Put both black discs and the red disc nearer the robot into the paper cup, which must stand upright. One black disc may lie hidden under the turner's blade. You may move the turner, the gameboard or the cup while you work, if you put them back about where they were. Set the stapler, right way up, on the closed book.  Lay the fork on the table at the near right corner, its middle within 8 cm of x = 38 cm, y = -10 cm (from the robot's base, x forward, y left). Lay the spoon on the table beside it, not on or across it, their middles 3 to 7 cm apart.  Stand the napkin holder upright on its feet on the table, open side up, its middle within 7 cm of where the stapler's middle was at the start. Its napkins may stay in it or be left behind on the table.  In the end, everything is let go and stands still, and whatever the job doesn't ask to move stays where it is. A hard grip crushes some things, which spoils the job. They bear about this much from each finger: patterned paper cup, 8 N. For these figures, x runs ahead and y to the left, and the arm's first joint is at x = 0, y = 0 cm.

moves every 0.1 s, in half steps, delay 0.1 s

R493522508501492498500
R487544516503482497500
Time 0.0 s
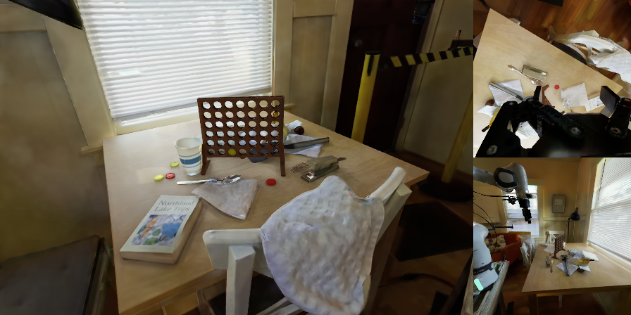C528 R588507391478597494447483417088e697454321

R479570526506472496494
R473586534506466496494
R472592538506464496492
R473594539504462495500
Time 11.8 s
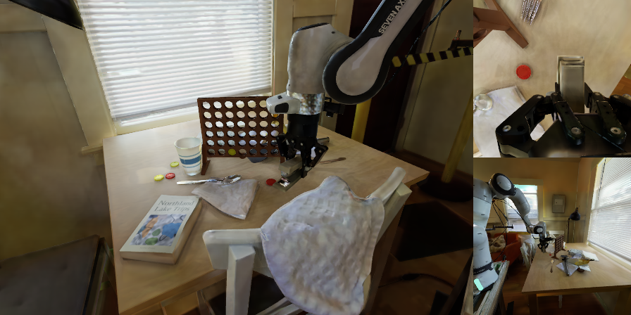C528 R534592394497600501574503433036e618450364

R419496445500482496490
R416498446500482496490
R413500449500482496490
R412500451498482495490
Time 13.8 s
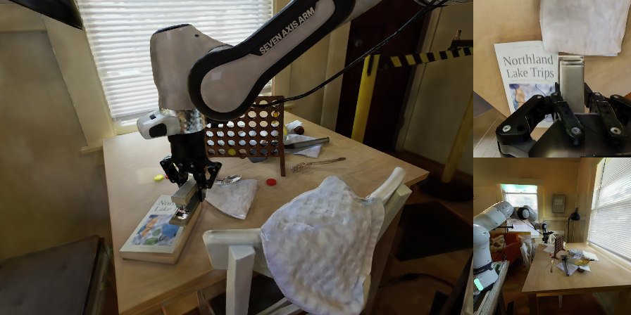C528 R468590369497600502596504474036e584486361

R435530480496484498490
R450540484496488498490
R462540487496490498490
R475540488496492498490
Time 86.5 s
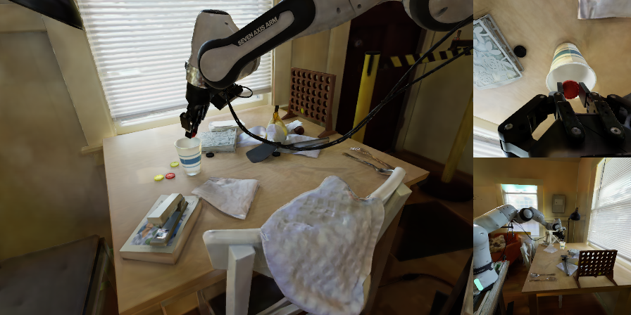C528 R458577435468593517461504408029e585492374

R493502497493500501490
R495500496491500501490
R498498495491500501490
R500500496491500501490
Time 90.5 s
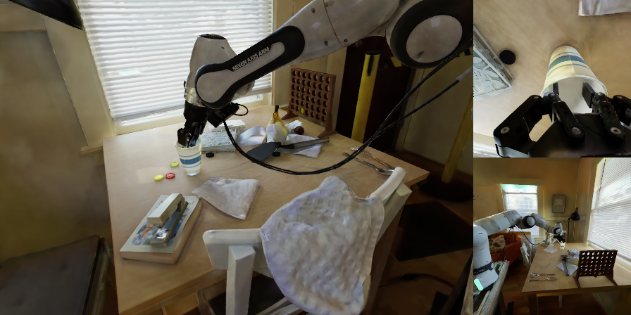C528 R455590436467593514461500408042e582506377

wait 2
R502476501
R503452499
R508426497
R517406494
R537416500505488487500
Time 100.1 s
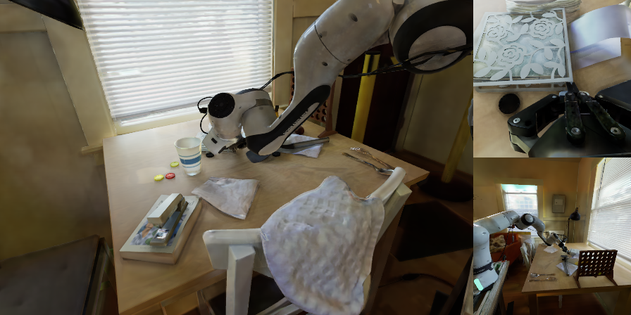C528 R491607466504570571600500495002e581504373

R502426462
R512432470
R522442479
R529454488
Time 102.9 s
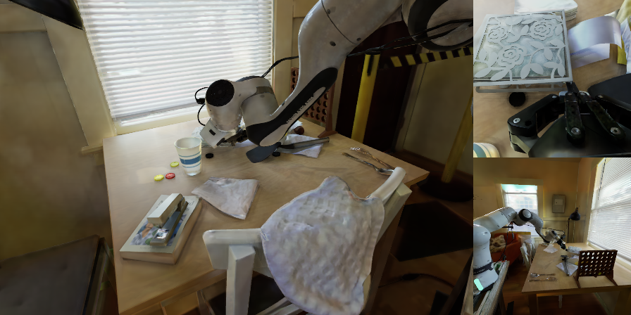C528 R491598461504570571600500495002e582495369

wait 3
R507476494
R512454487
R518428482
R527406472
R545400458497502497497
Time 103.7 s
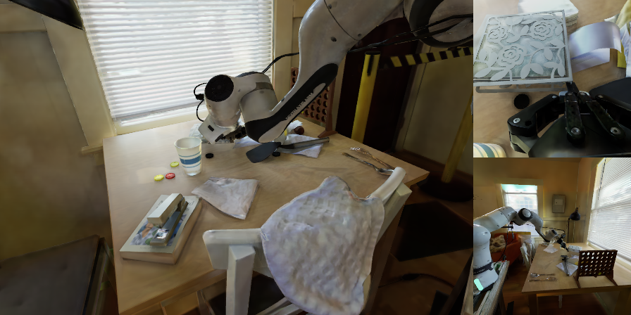C528 R490593461502570572600502495002e583493368

R560400447496504494497
R577416432495508491497
R588430421495512491497
R598452413497516492497
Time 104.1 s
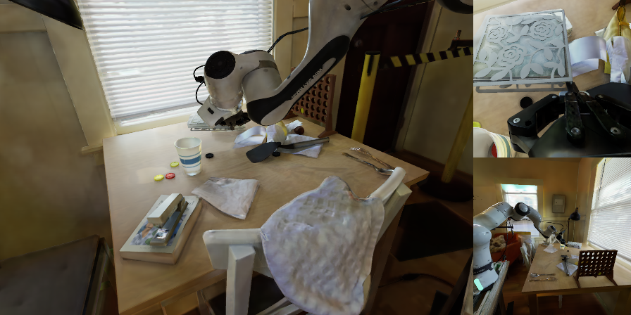C528 R492580457503569572600503493002e587482365

R605468407496518494497
R608480406496518494497
R609486406496520494497
R609488408498520495497
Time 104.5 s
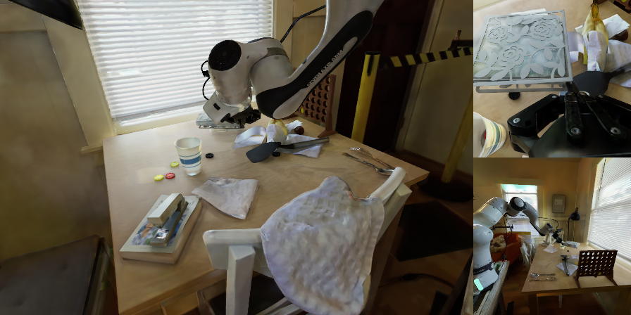C528 R502576447509570571599502485002e591473359

R606486409497520497497
R606484409497520497497
R606482409497520497497
R605480411497520497497
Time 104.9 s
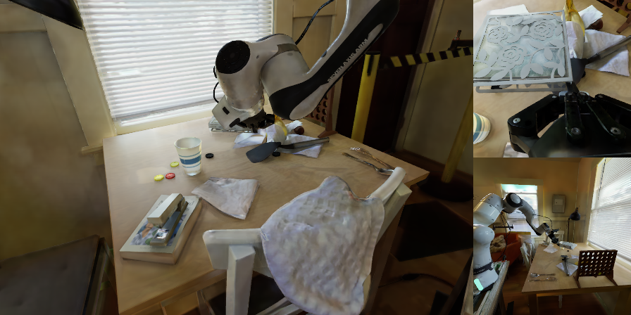C528 R512576436516570570597502476002e595467354

R605482411497520497497
R606482409497520497497
R606484409497520497497
R605484407495520496497
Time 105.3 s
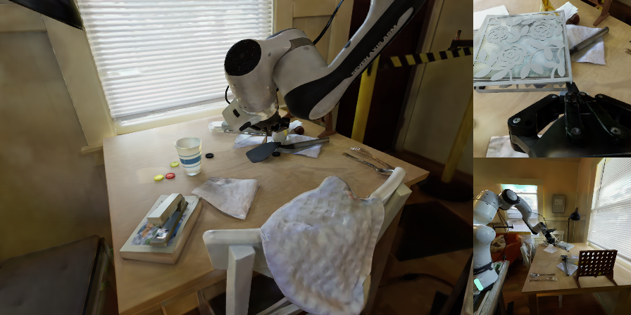C528 R522575425523570568594502467002e600461350

R606484405495520496497
R605486402494522498497
R605486402493522497497
R605490402493524497497
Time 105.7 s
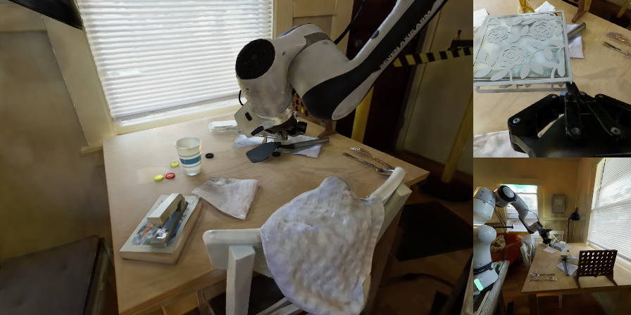C528 R532574415529569566591503458002e605457347

R605494402493526497497
R603508406493532495497
R600522409495538496497
R591540418495546496497
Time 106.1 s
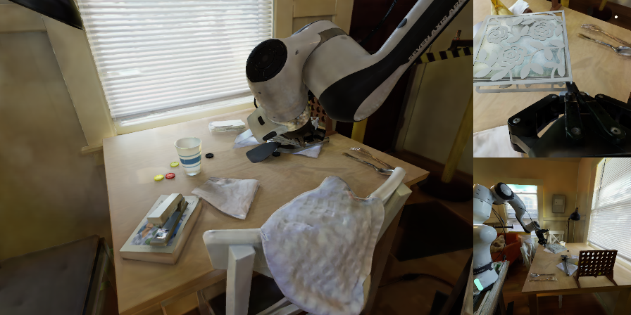C528 R542576404537570561584503446002e609454345

R581554427495550496497
R570570440496554494497
R559580451498556495497
R548586457499556493497
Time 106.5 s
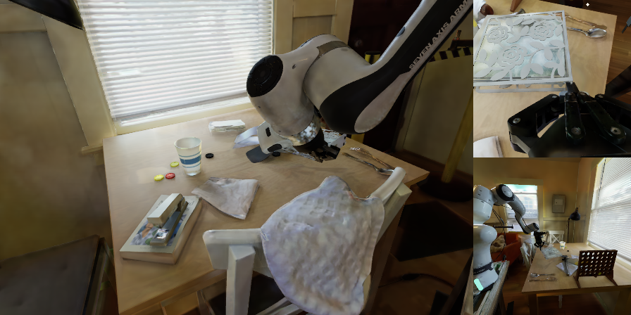C528 R552584395549572549569503428002e607456344

R537582463499552493497
R525560469497538490497
R519550473497528490497
R517540474497520492497e472530517
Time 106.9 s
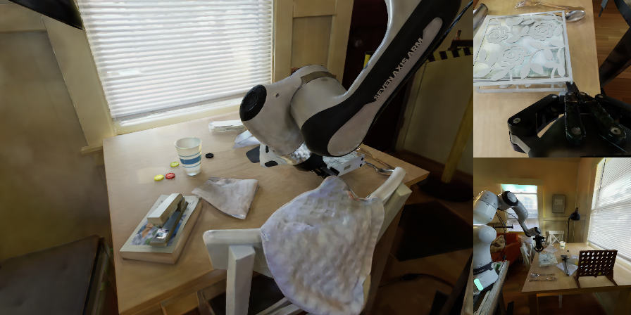C528 R556596393559572537551503414002e599463345

R516532472497514492497e479522515
R517526474496510494497
R516522476496508494497
R514518477496506494497
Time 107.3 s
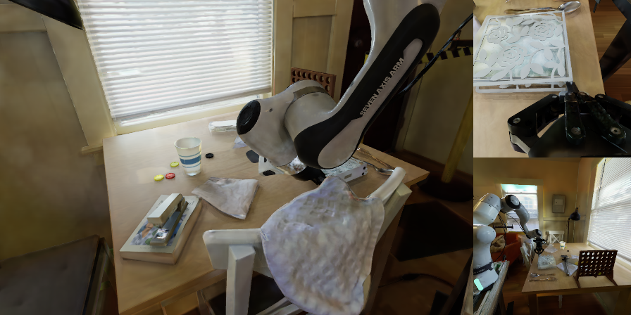C528 R556602392561571535547503412002e595468346

R514518477495506496497
R511518479495506496497
R513520479495506496497
R513520479495504496497
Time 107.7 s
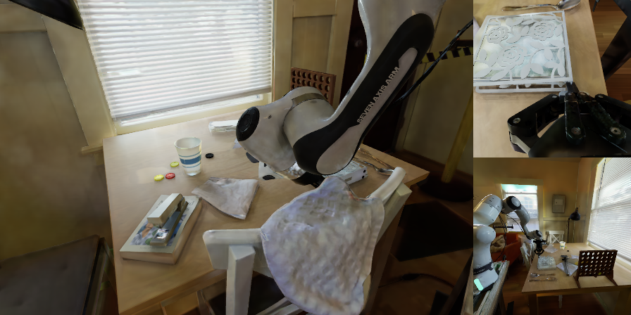C528 R556605392562571535546503411002e593469346

R513514479493504495497
R513510479493504495497
R513508479493504497516
R513506479493504497516
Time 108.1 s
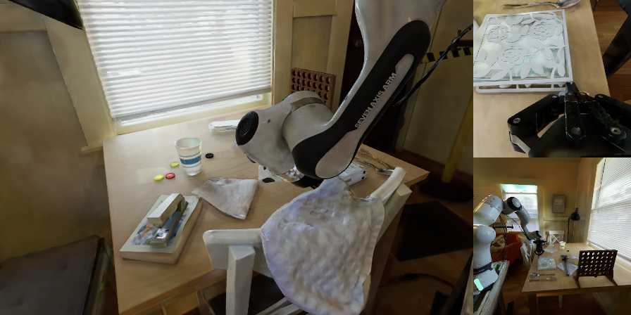C528 R556607392562570535546503411003e592471346

R514506477493504497515
R514506477493504497506
R513504479494504498500
R512502486
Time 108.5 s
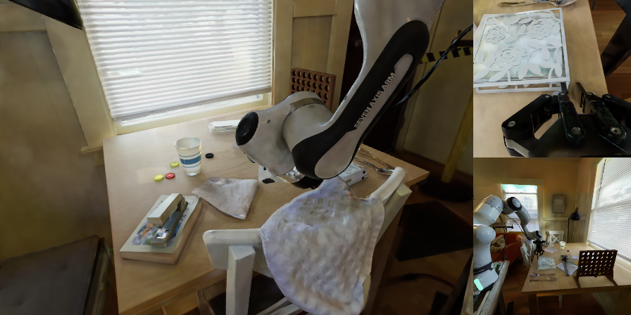C528 R556607391562571533545502411019e592471346

R512498492
R510498496
R508498497
R507498499
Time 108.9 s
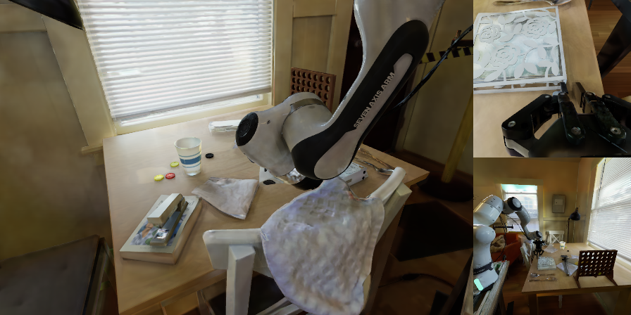C528 R557608390563571532544501410019e592471347

R505498498
R504498500
hold
hold
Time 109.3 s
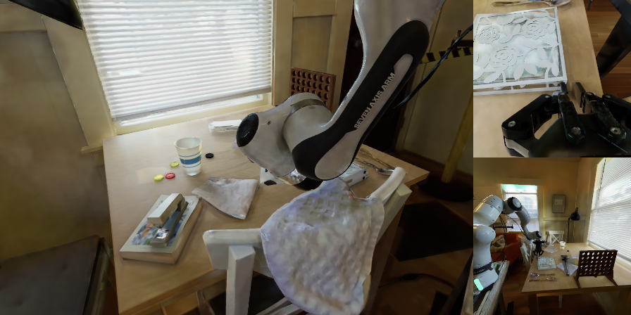C528 R558608389564570532544500410019e592471347

hold
hold
hold
hold
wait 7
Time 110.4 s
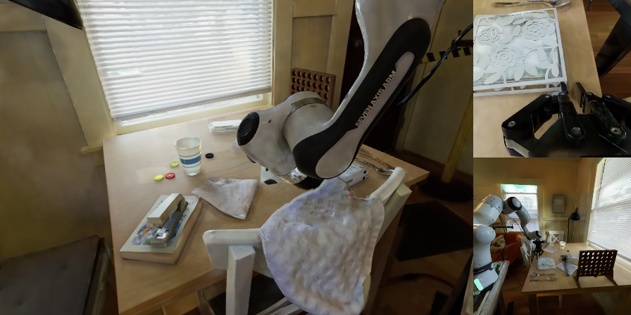C528 R558607389563571531544500410019e593470347

hold
R485492494
R473482487
R458474492491502501500
R448468496484504502500
R444470516472508506500
R447476535462512508505
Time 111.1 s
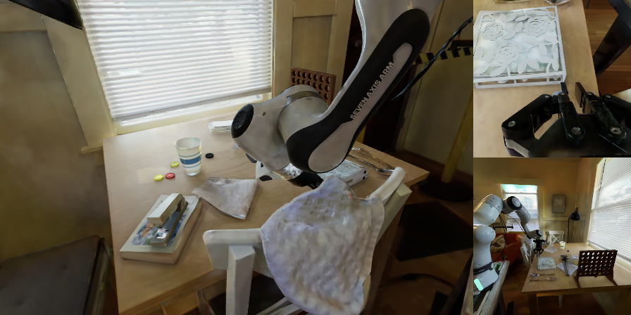C528 R554604388562573528544497410019e593469348

R450480549455514510507
R452484554451514510506
R453488552451514510500
R453492548451512510500
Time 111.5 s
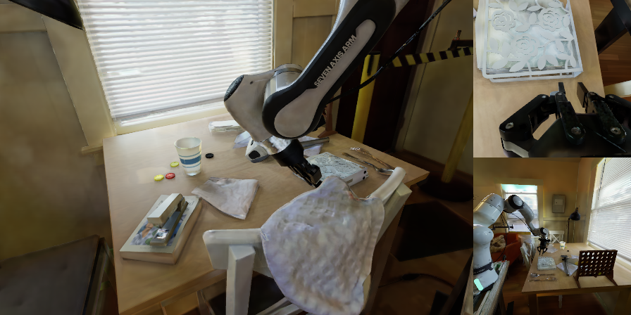C528 R548601395559581507539480410025e594469357

R451498545451512510500
R451508545451510510500
R453518548449510509500
R453526552449510508500
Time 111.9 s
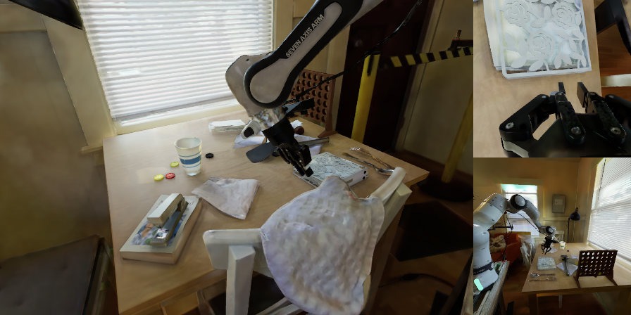C528 R543597402552584483536460416025e595471369

R454532555449510508500
R454536555451510508500
R461536542463508506500
R463536537467506506500
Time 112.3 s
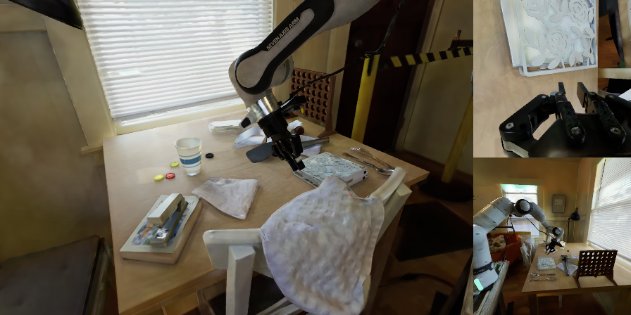C528 R540597409546579460534443425025e593480381

R466534531471504503500
R467530528472504504500
R470530527477504504500
R475530524480504502500
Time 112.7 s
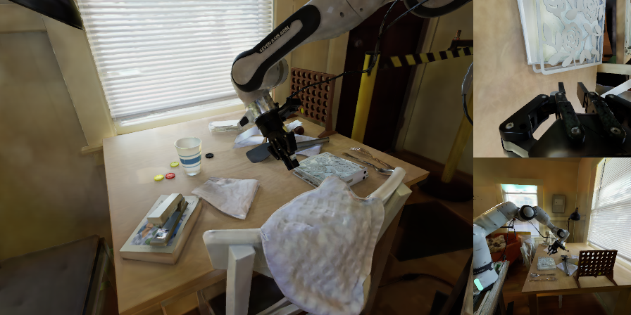C528 R537599414542575448534434433025e593489389

R478528521480504502500
R481528520481502503500
R481528520482502501500
R484528519484502502500
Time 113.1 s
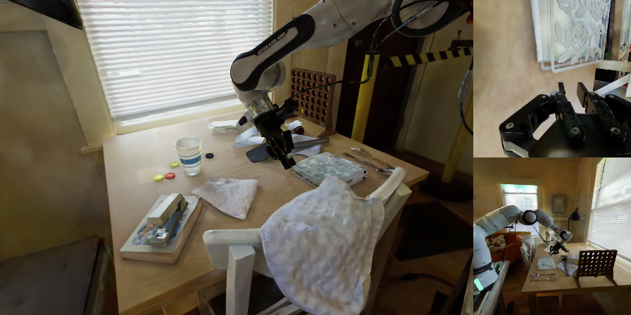C528 R535600417539571441534429438025e593497394

R486526514489502500500
R490526509492502499500
R491524505
R493522501
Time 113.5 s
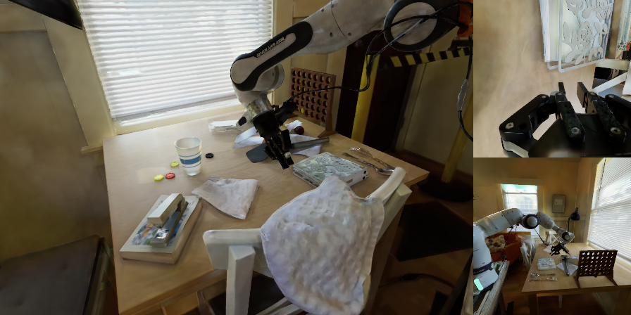C528 R534600419538568437534427441025e593504397

R494520500
R496520498
R496518500
R494514504
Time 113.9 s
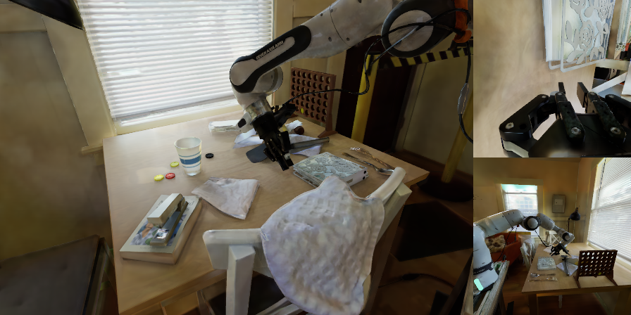C528 R534602418539567436534425443025e593507398

R491504505
R491496505
R495492502
R496492500
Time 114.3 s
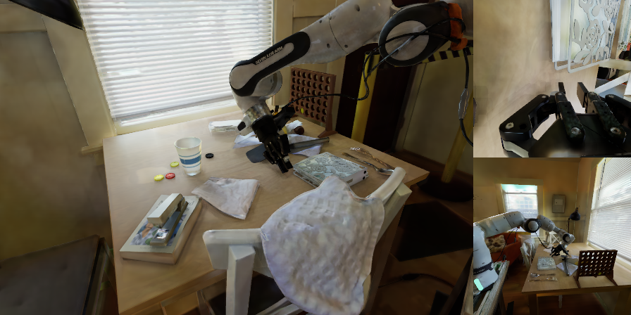C528 R533604419538566436534425443025e593510398

R501496498
R503498497
R503500497
R503500497
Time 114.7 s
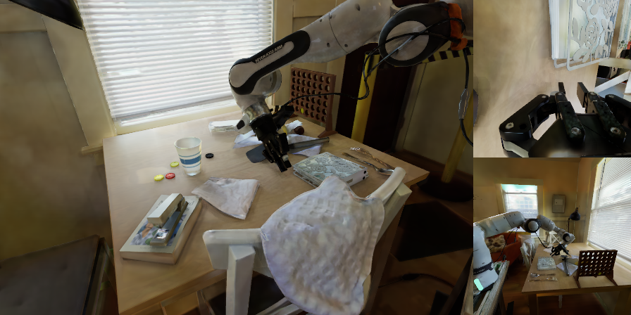C528 R533603419538567436534426442025e593511398

R503500497
R503500497
R503500497
R503500497
R503500497
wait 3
R500496500
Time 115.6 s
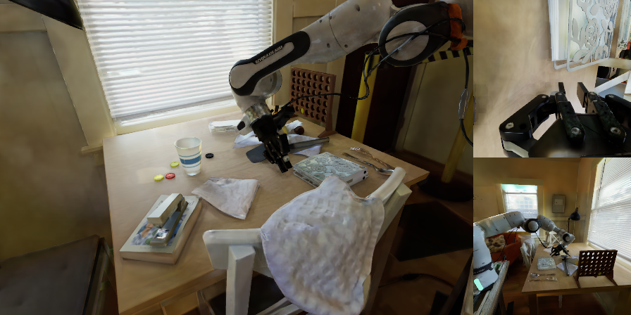C528 R533604419538566436533425443025e593510398

R500496500
hold
hold
hold
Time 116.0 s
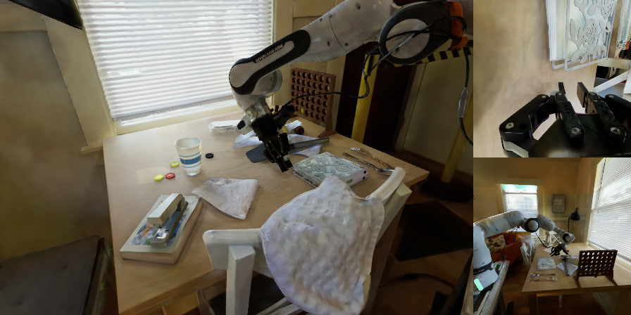C528 R533603419538566436533425443025e593510398

R499504502
R499504502
R499504502
hold
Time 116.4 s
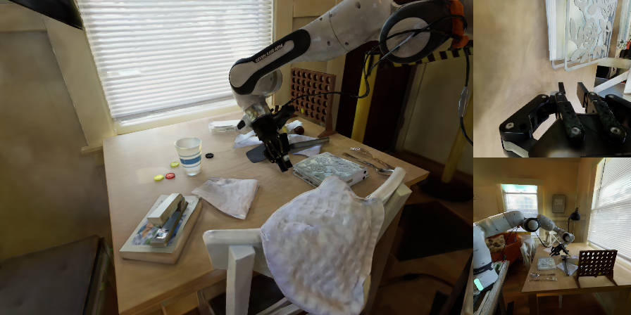C528 R533603418538566436533425442025e593509398

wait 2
R511506511
R522510520
R533512524
R544510529
R549506524
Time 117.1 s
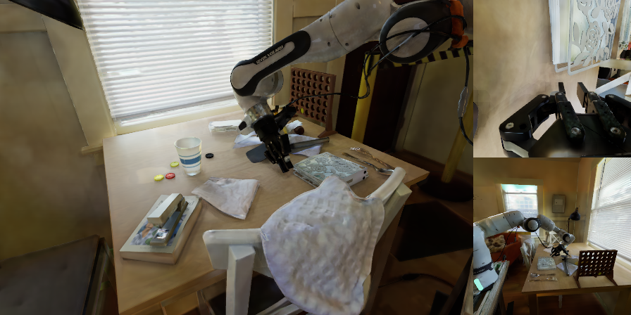C528 R535605420538567436533425442025e593509399

R549502518
R543500507
R539502501
R530502499
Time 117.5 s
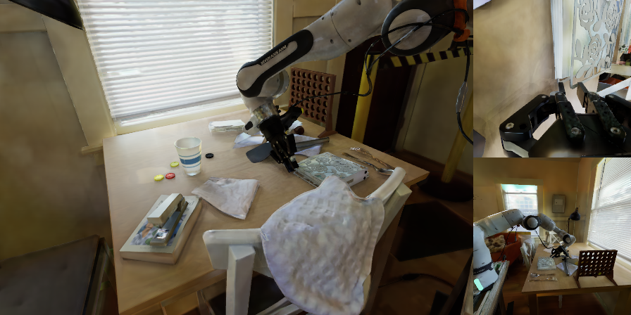C528 R540605422537566435532425442026e594505399

R525502502
R520502504502496501474
R515502506502494501474
R512504507502494501477
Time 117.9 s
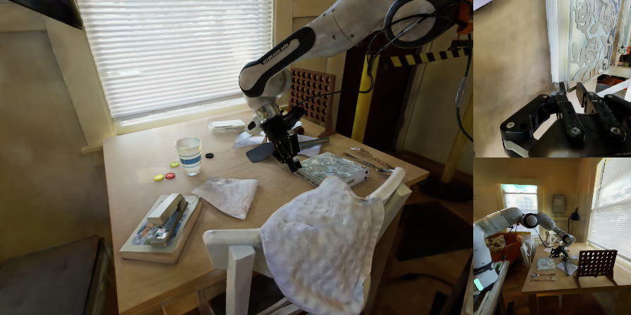C528 R541605421537566434532425442021e595502399

R511510509502494501480
R510510508504496502481
R507510509504496502481
R505508509
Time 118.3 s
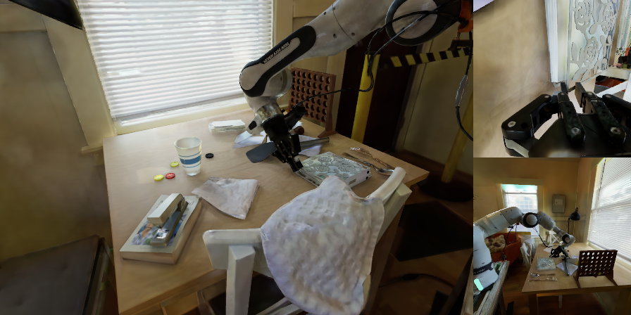C528 R543605420537566435533425443019e595501399

R503508510
R499508508
R500506506
R498496506
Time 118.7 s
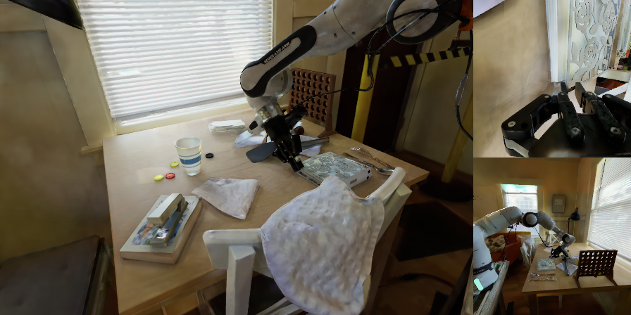C528 R543605421538566435534425443019e595500399

R498486504
R501464498
R503444493
R508424481
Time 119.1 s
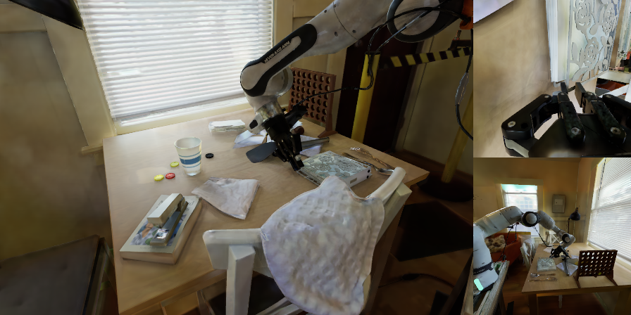C528 R543604422538568437535426442019e595498398

R509408471
R515402458497502497482
R520400450495504496484
R521404448495504496486
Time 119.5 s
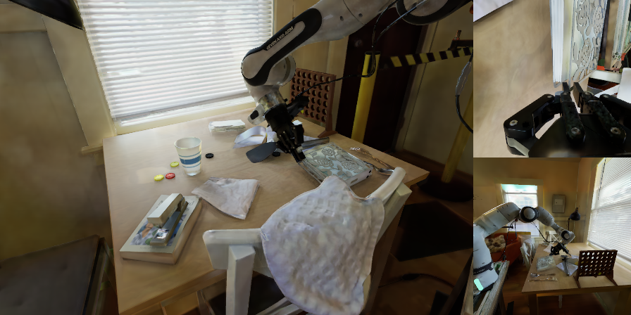C528 R545595421538569438536428441012e597490396

R520408450495504496488
R520416450495506496490
R520422452495506496491
R514440460495506496493
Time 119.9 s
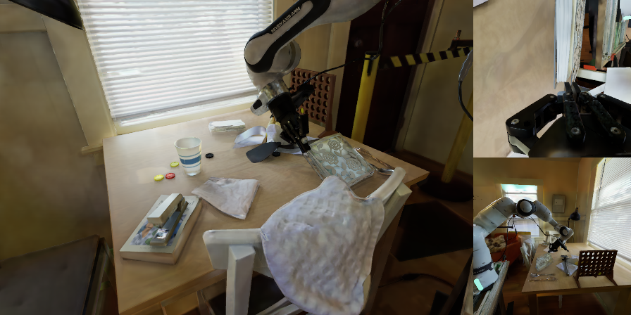C528 R547586416538569438536427442007e600481392

R508454469495506496494
R503466476495506496495
R500472478495506496495
R498474480495506496495
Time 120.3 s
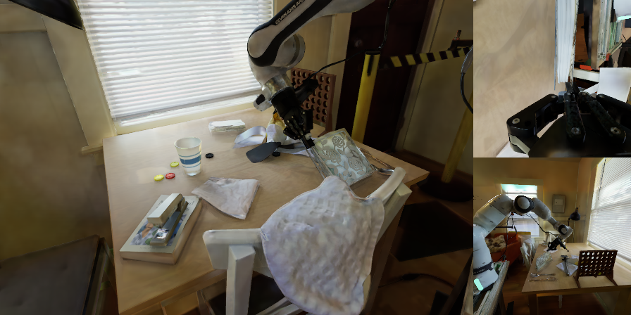C528 R549582414538569438537427442005e601476391

R497476481495506496495
R497476481495506496495
R496478483495506496495
R493482486497504497496
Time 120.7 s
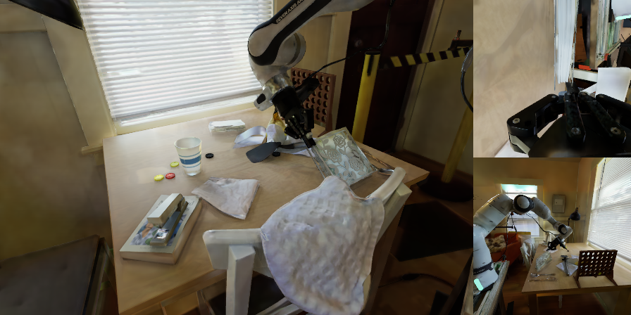C528 R549581413539568438536427442004e602476390

R491488490
R492494493
R495496496
R498496499
